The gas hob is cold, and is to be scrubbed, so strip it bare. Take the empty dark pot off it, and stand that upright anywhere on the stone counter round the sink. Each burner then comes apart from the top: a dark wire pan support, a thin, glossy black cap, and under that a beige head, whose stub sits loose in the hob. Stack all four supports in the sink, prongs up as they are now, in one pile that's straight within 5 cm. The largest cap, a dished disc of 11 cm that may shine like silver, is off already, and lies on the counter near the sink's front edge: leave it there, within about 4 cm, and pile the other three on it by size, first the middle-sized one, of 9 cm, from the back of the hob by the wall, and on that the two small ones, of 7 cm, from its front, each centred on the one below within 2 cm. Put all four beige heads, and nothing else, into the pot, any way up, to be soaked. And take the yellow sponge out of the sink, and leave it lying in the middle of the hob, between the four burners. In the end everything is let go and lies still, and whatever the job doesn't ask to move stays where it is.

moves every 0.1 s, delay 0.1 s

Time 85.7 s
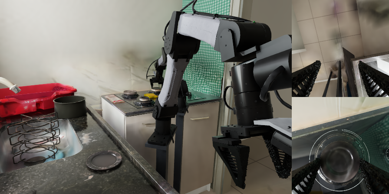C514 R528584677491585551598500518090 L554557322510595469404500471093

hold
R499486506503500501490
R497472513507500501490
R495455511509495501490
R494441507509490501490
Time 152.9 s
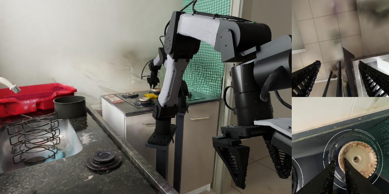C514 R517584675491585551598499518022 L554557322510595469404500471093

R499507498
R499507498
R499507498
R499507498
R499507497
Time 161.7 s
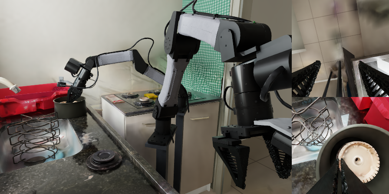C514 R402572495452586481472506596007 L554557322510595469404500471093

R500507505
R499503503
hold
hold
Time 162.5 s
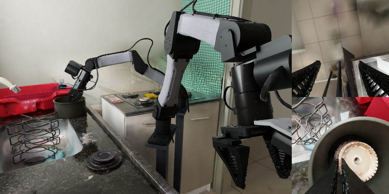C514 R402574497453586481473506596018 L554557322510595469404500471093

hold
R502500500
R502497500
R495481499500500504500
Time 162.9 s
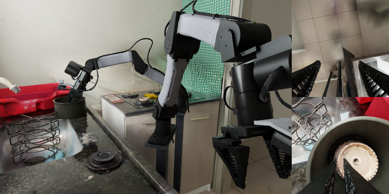C514 R402575497453586481473506596018 L554557322510595469404500471093

R489466498500501508500
R503461501502502505500
R519463504505504500500
R532461509505507500506
R533449512504511506506
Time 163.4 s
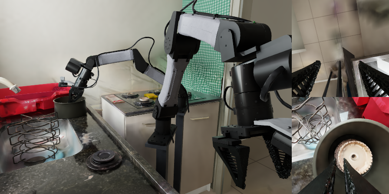C514 R406571499455588485475504597021 L554557322510595469404500471093

R543445520502516509508
R555449527500520508505
R563465536499523505507
R563479543499524503505
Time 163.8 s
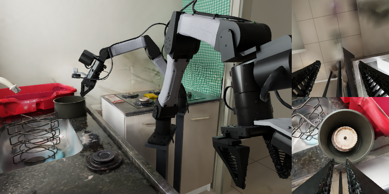C514 R424559506449586493489501599031 L554557322510595469404500471093

R561491549499525502508
R559496557499525502506
R559496558499525502507
R560496556499525502505
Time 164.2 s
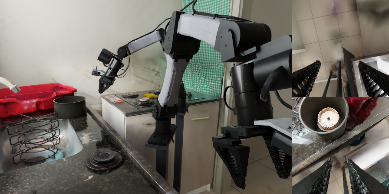C514 R443560520450587503509502600040 L554557322510595469404500471093

R559496555500524503507
R559498555500524502505
R560500555500523502508
R561502554500523501506
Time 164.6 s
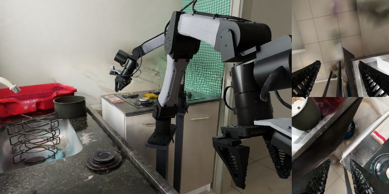C514 R464561538453587513532503595049 L554557322510595469404500471093

R562504553500522500507
R563505552500521500505
R563506550500520499507
R563507547500518499505
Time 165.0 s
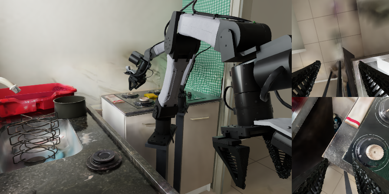C514 R486563558459587525557503582058 L554557322510595469404500471093

R562507546499516499508
R562509545499515498506
R561509544499514498507
R560510542499513498505
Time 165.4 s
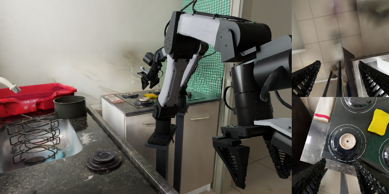C514 R511566578470589535579503562069 L554557322510595469404500471093

R560509542499512498507
R558510543499511498505
R557511545499511498507
R555507548500511499505
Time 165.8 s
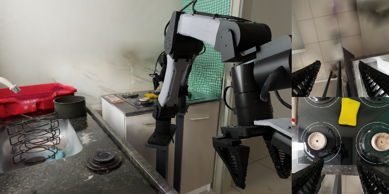C514 R531571591479591537589502545077 L554557322510595469404500471093

R554502553502512499508
R554500555503512499506
R546499546503510499505
R538499538502508499500
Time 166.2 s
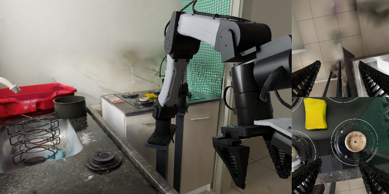C514 R551575607488592538596502528086 L554557322510595469404500471093

R520496525503504499500
R508494516503501500500
R501493509
R501493509
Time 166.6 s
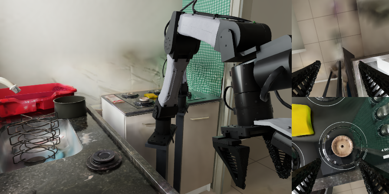C514 R557576612490592539597501523088 L554557322510595469404500471093

R501493508
R501493508
R501495506
R500498504
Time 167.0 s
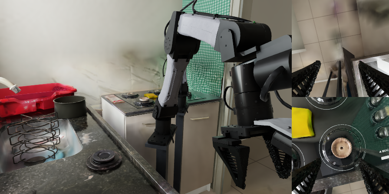C514 R558574614490591540597500523088 L554557322510595469404500471093

hold
hold
hold
hold
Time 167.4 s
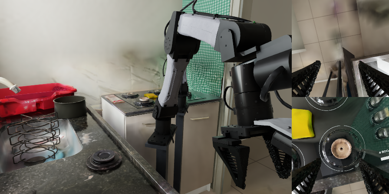C514 R558574614490591540597501523088 L554557322510595469404500471093

R499510508
R498521516
R497529514
R496529509
R496524503
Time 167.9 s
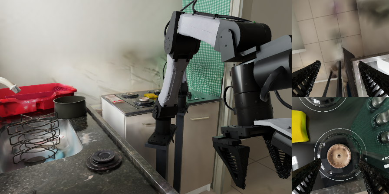C514 R558580620490590542597500523088 L554557322510595469404500471093

R496523498
R496518494
R495515489496501500500
R495512488496501500500
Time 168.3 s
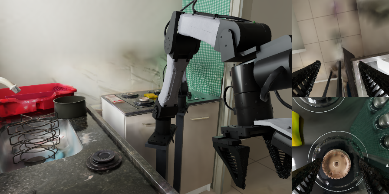C514 R559584623490589544597499523088 L554557322510595469404500471093

R495510489496501500500
R495510488496501500500
R495510488496501500500
R497508491497501500500
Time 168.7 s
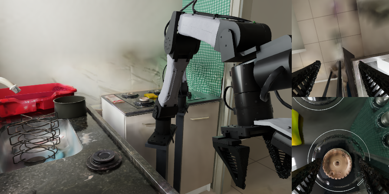C514 R558586622490590542597500523088 L554557322510595469404500471093

R499504495
R500502498
hold
hold
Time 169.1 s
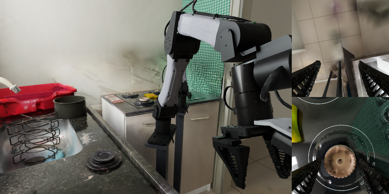C514 R557587620490591541598501522088 L554557322510595469404500471093

hold
R500500500500499500470
R500500500500499500470
R500500500500499500486
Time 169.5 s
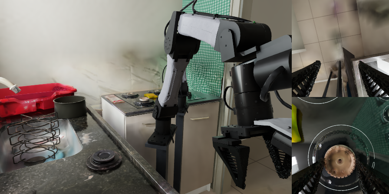C514 R557587620490591541598501522072 L554557322510595469404500471093

R500500500500500500487
R500500500500500500487
R501485509505500499490
R502470519509500499490
R502458520510499499490
R502447521511497499490
R491432512511490499490
R482425502510483500490
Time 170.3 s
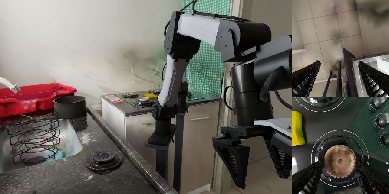C514 R558579622491590542597499523072 L554557322510595469404500471093

R460439481507478502490
R442455464505476503490
R432473450502475504490
R432485443500477504490
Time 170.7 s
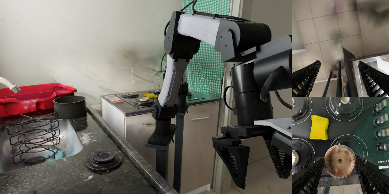C514 R545565613482589541591499543072 L554557322510595469404500471093

R436489444500479503490
R437489445500481504490
R439488447500483504490
R441488448500485503490
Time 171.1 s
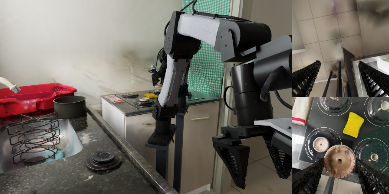C514 R522563594469589533574501567072 L554557322510595469404500471093

R443489449500486502490
R445490449500487502490
R446490451500488502490
R445488453501488503490
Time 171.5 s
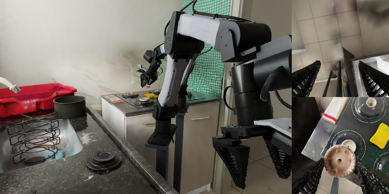C514 R498562572460589522553502585072 L554557322510595469404500471093

R441485457501488503490
R436482460502488505490
R434480460502488506490
R435480459502487505490
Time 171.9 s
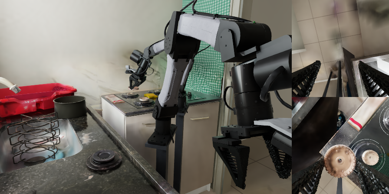C514 R481561557457589514536502593072 L554557322510595469404500471093

R434481458502486505490
R433481457502485506490
R433481456501485506490
R433481455501484505490
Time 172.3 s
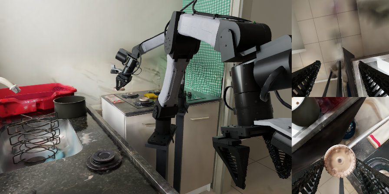C514 R458559539453588505514502599072 L554557322510595469404500471093

R432480454501483505490
R434482452501482505490
R436483451501480504490
R437484450501480504490
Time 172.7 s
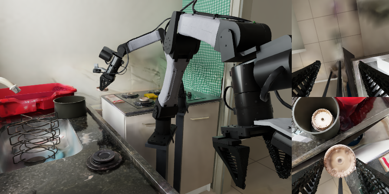C514 R435556523451587498496500600072 L554557322510595469404500471093

R446485457500482504490
R456485464500484504490
R475487479499489503490
R486487489499494503490
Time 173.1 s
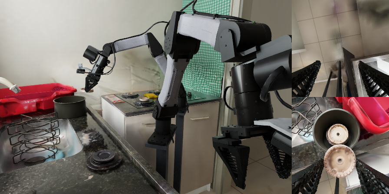C514 R420555512450586490480499598072 L554557322510595469404500471093

R495489495499496502490
R496490496499497502490
R497491496499498502490
R497492497
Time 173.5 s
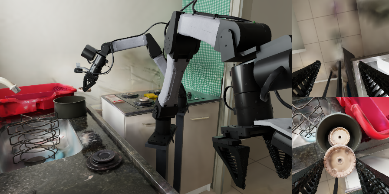C514 R420554511450586490479499598072 L554557322510595469404500471093

R497493497
R498495498
R499498499
hold
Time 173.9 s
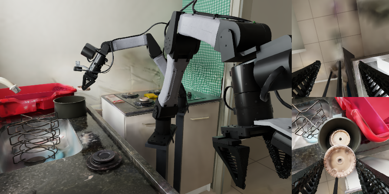C514 R419552510449585488477500597072 L554557322510595469404500471093

hold
hold
R487503497500500501490
R474505494499500502490
R459507491499500505490
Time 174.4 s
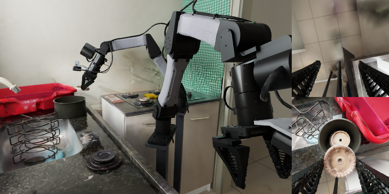C514 R415552510448584488477500597072 L554557322510595469404500471093

R453508489499500506490
R462513490499500503490
R474518492500501500490
R490524496500501496490
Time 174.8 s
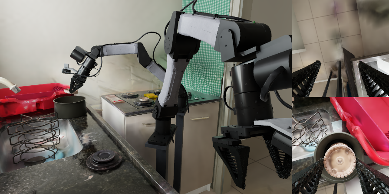C514 R401558506445583487476500597072 L554557322510595469404500471093

R499527499501501494490
R502527501501502495490
R500525501501502497490
R499526501
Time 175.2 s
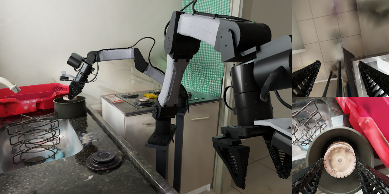C514 R401565506449585487475500597072 L554557322510595469404500471093

R500531501501502497490
R500525501501502497490
R498516501500502499490
R497509502
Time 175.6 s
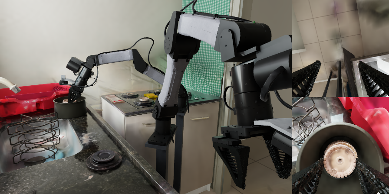C514 R400571506450586487475500597072 L554557322510595469404500471093

R499505502
R500506502
R500507502
R500506502
R500506502
R501507502
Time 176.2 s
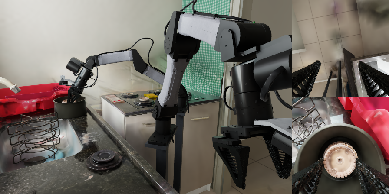C514 R399571505449585487476500597072 L554557322510595469404500471093

R502507502
R502505502
hold
hold
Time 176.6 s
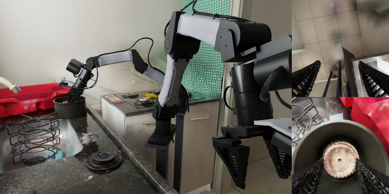C514 R400573505450586487476501597072 L554557322510595469404500471093

hold
R500499501501500501515
R500499500501500501515
R501497500501500500511
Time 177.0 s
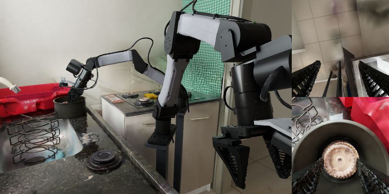C514 R400574506450586488477501597085 L554557322510595469404500471093

R500494500
R499494500
R499494500
R493479499499500505500
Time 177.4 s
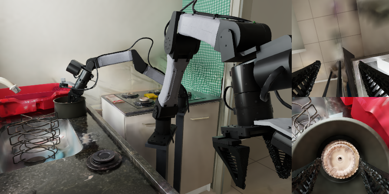C514 R400574506450586488477500597086 L554557322510595469404500471093

R486465498499500509500
R505467501499500503500
R527477504499500495500
R540476509499503496500
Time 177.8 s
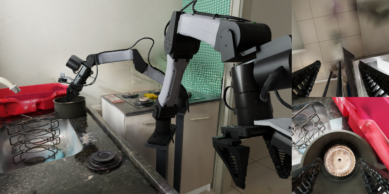C514 R400568506448585488477500597086 L554557322510595469404500471093

R538461513498506503500
R543453522498510507500
R551456531498514506500
R558474541499516503500
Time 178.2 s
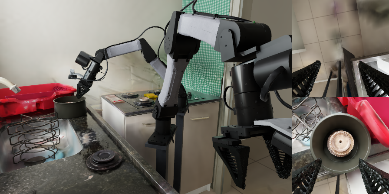C514 R417559509449585490483501598086 L554557322510595469404500471093

R558490551499517501500
R557503559499518499500
R555507559499518499500
R556507557499517499500
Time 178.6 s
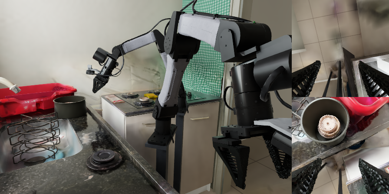C514 R437559525449586499500501600086 L554557322510595469404500471093

R557507555499516500500
R557507554499516500500
R558509554499515499500
R558510552499515499500
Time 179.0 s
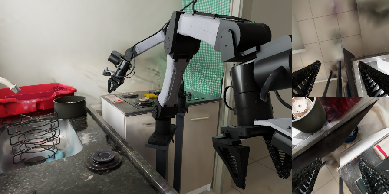C514 R456563543452588508518501598086 L554557322510595469404500471093

R558511551499514499500
R558511549499512499500
R557512548499511499500
R557513546499510499500
